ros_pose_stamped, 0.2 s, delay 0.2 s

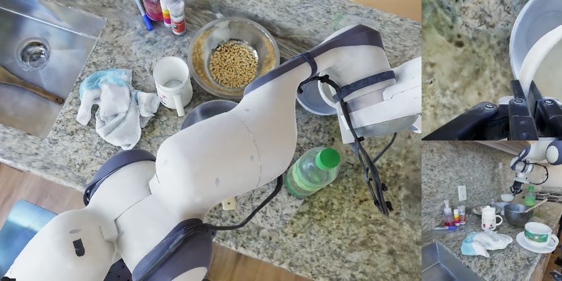R 679 -438 314, 21 12 -97, 83 51 24, 7. Camera 256 -247 1145, 26 10 -96, 36 -93 0
pose: {position: {x: 0.6789, y: -0.4384, z: 0.3142}, orientation: {x: 0.485, y: 0.867, z: 0.102, w: 0.061}}
gripper: {position: 0.0071}

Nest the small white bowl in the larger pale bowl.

pose: {position: {x: 0.6987, y: -0.4139, z: 0.3138}, orientation: {x: 0.496, y: 0.861, z: 0.097, w: 0.054}}
gripper: {position: 0.0000}
